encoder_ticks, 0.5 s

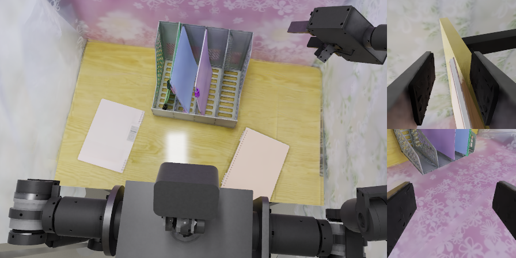R joints -87 -95 100 -67 31 -79 29, 434 -233 589, 46 52 -72, 6 79 61, 65. L joints 82 111 8 -47 107 23 -26, 97 -267 12, 30 -94 -18, 7 21 -97, 29. Camera -12 -12 1239, 30 2 -95, 8 -100 1
1062,962,3186,1286,2398,1154,2376,65,2981,3311,2135,1508,3260,2308,1752,29

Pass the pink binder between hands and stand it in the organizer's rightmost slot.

1062,962,3186,1286,2398,1154,2376,65,2982,3311,2136,1510,3258,2313,1757,0
